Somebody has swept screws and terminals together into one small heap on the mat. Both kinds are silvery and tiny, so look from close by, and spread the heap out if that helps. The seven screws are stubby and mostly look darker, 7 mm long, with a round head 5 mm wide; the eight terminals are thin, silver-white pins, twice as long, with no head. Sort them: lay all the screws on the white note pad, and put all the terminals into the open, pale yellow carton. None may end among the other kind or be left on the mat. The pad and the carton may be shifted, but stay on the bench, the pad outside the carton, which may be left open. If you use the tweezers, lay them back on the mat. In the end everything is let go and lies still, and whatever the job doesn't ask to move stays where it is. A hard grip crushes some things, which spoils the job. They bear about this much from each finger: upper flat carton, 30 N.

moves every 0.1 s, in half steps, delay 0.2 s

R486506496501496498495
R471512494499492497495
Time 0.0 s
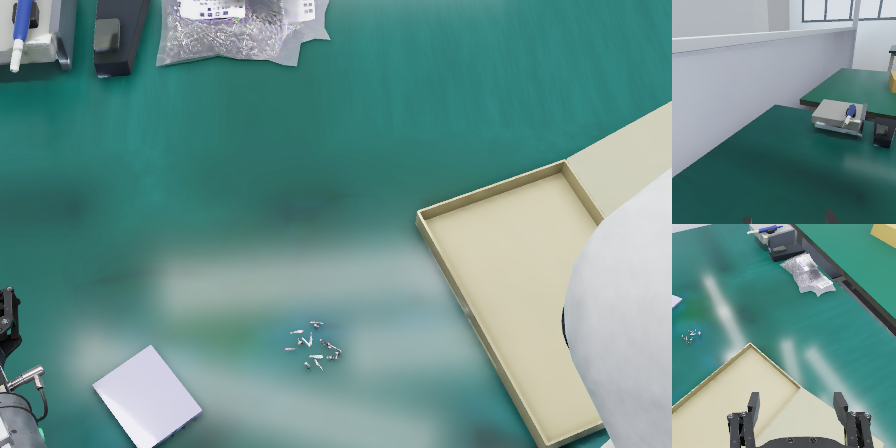C557 R586646392426558534542500591070e655639299 L415680345447529580583501555071e499672228

R449520487500486496494e517474518
R437524484500484493494e522468525
R422540473497478489494
R410544470499474490494
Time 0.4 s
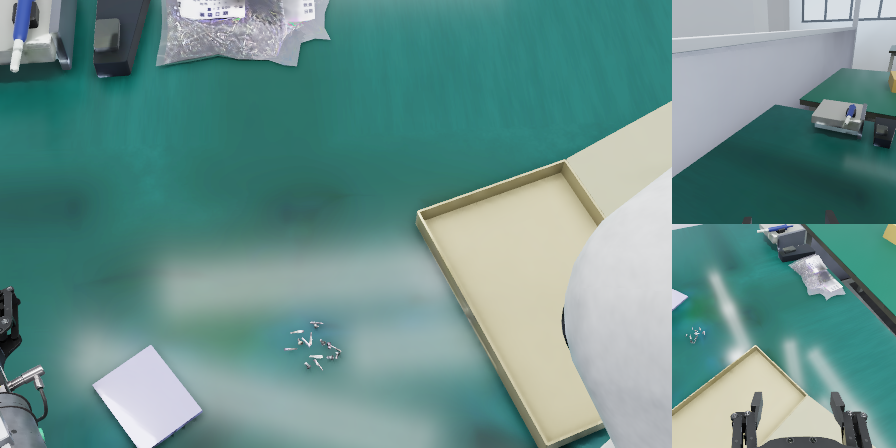C557 R577649391426560529535498594063e657636303 L415680345447529580583501555071e499672228

R396552466499470490494
R388558464500468488494
R389564459500468488494
R391566456500466488494
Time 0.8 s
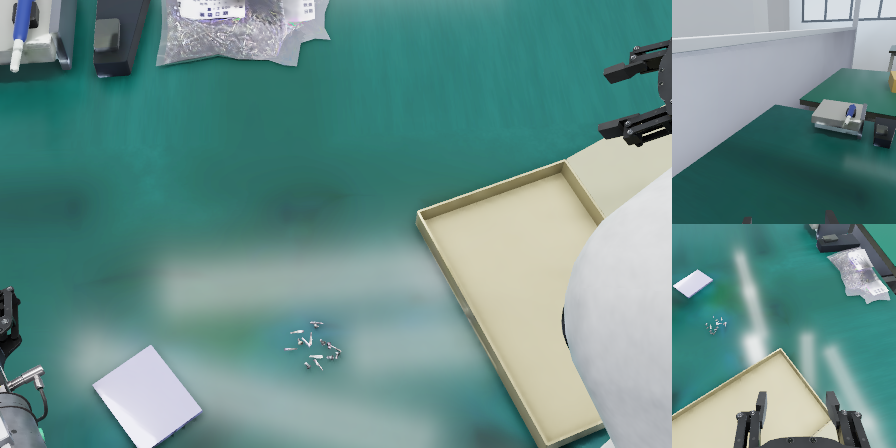C557 R557660385426566515516496599054e658633317 L415680345447529580583501555071e499672228

R394570455500466488494
R395574456500466486494
R402578456500466486494
R408578462504466486494
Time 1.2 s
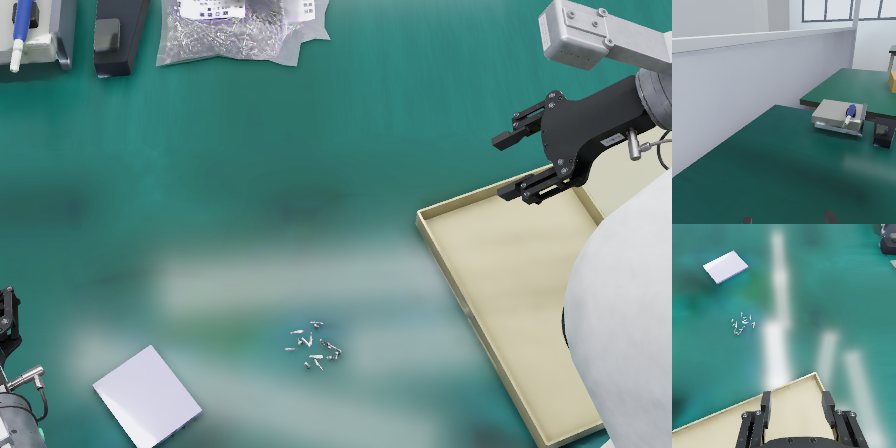C557 R535675375431572497493497600046e653628339 L415680345447529580583501555071e499672228

R411582466505468484494e400572574
R395584461506466487494e379620552
R384578452501464491494e370616542
R391562452499468494494e378586533
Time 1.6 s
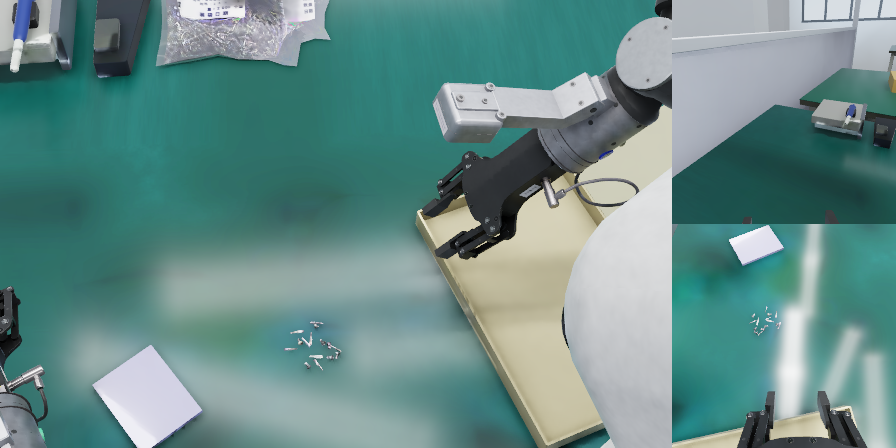C557 R523692369440579486475498597038e640630356 L415680345447529580583501555071e499672228

R423540469499480497494
R449534480502486497494
R466526486501490498494
R475518487498492499494
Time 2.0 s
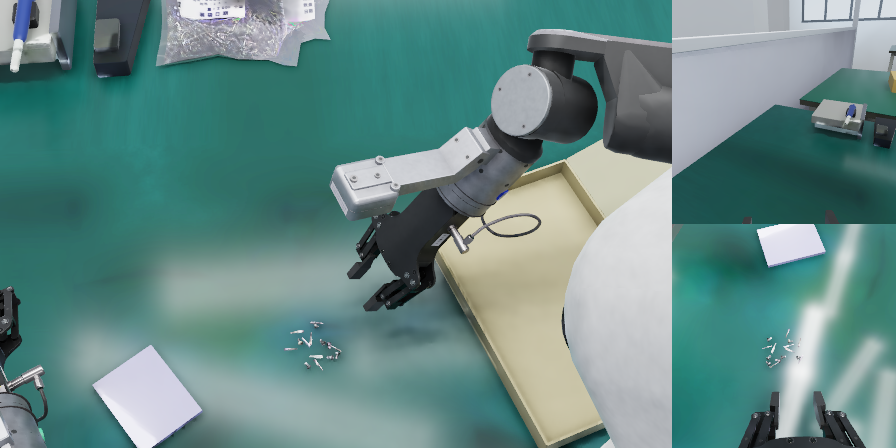C557 R507703361447582476458499591030e622644361 L415680345447529580583501555071e499672228

R489508495499496497494
R494500499500498500494
hold
hold
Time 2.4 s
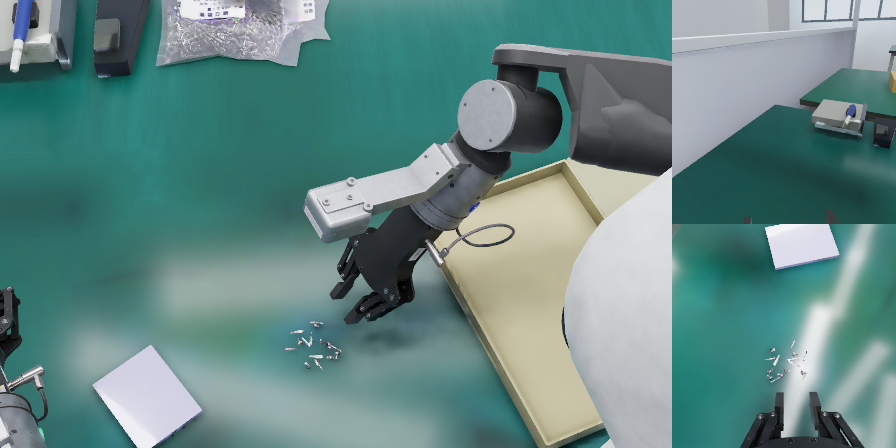C557 R504705360449582474455500589021e617646362 L415680345447529580583501555071e499672228

hold
hold
R479500489500514500495
R455500477500526500495
R431506452499546502494
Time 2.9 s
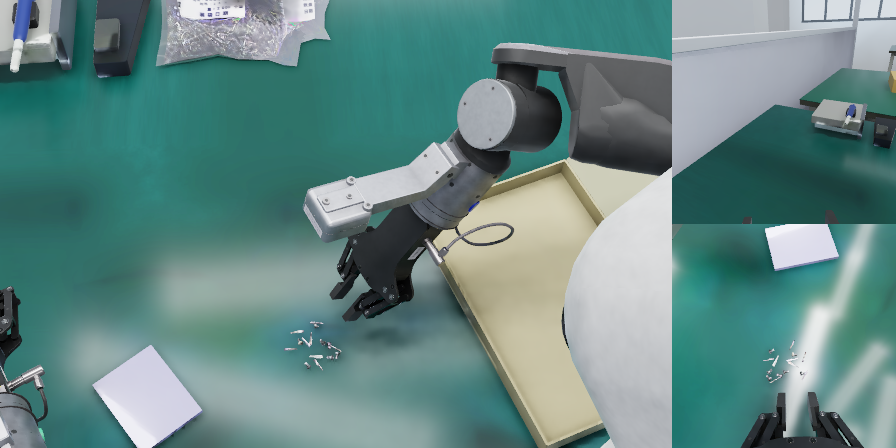C557 R503706361448582478459499591018e615649359 L415680345447529580583501555071e499672228

R417512448499564502494
R443526444493544503495
R471538459492520502500
R495536490496510500500
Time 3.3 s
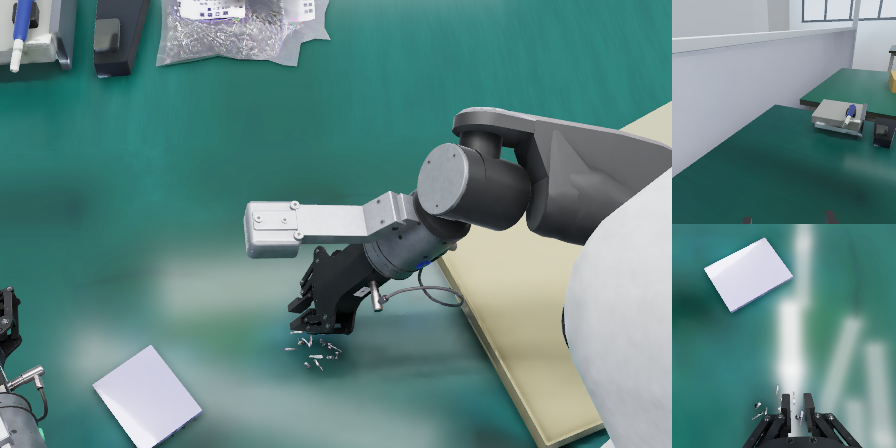C557 R489708353442582497493498600010e608661348 L415680345447529580583501555071e499672228

R499522494
R503516499
R502516501
R501510498
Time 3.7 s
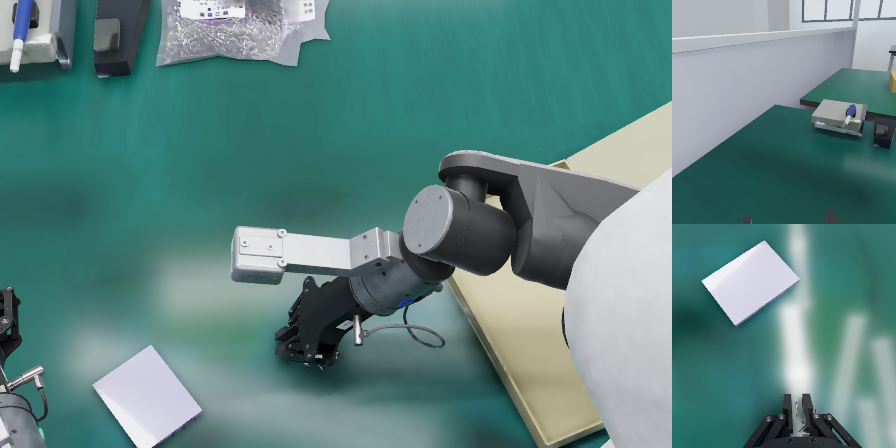C557 R488713352442582498498500600009e605666342 L415680345447529580583501555071e499672228

R501504498
hold
hold
hold
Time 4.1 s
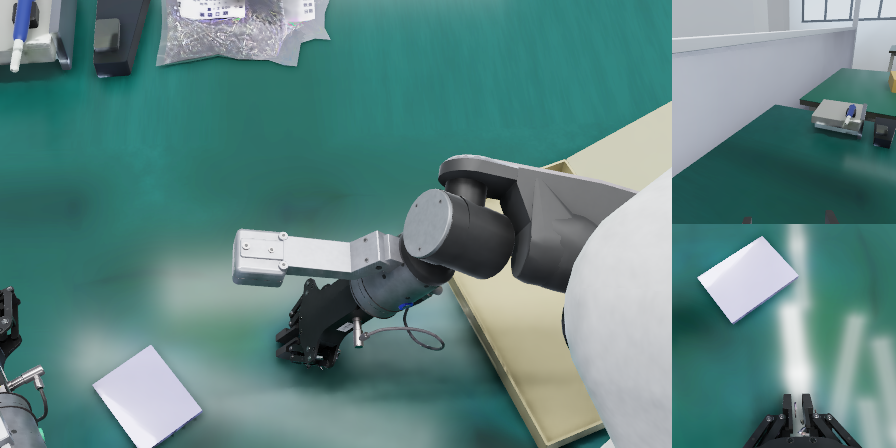C557 R488714352442582498498500600009e606666341 L415680345447529580583501555071e499672228

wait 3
R501504498
R501506498
R501506498
R501506498
R503506499
R503506499
R503506499
R503506499
R503506499
R503506499
R503506499501500498495
R503508499501500498495
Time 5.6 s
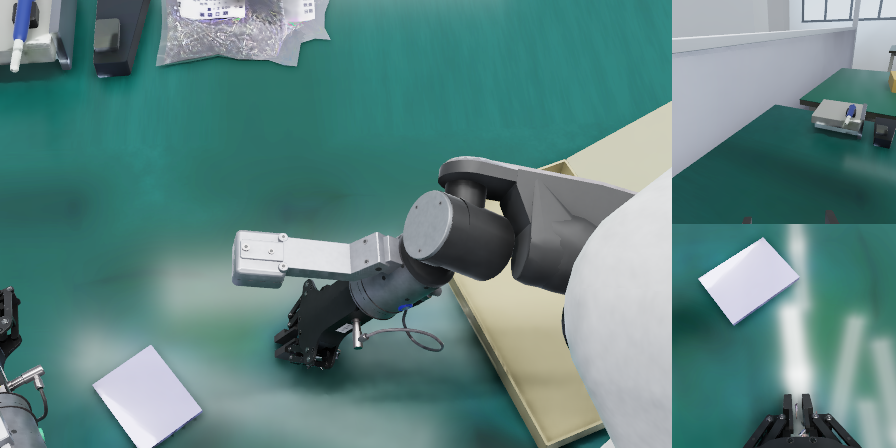C557 R488714352442581499498500600008e606666341 L415680345447529580583501555071e499672228

R503506499499500497495
R503504499
R503504499
R503504499
